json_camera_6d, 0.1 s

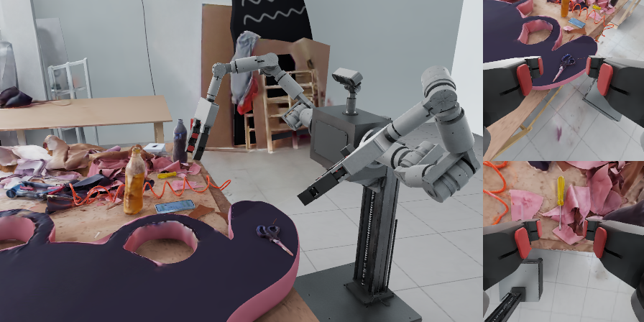R -252 -39 2208, -32 92 20, -38 -32 87, 106. L 220 87 1291, -58 53 62, 58 -28 77, 106. Base. Head 0 36. Camera 831, 0 -94 -34
{"right": {"position": [-0.252, -0.039, 2.208], "rotation": [-0.864, -0.205, -0.459, -0.384, -0.321, 0.866], "gripper": 0.106}, "left": {"position": [0.220, 0.087, 1.291], "rotation": [-0.580, -0.802, 0.143, 0.575, -0.279, 0.769], "gripper": 0.106}, "base": [0.000, 0.000, 0.000], "head": [0.000, 0.620]}

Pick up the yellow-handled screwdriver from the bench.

{"right": {"position": [-0.252, -0.039, 2.209], "rotation": [-0.864, -0.206, -0.459, -0.384, -0.321, 0.866], "gripper": 0.106}, "left": {"position": [0.220, 0.087, 1.291], "rotation": [-0.580, -0.802, 0.143, 0.575, -0.278, 0.769], "gripper": 0.106}, "base": [0.010, 0.000, 0.000], "head": [0.000, 0.618]}
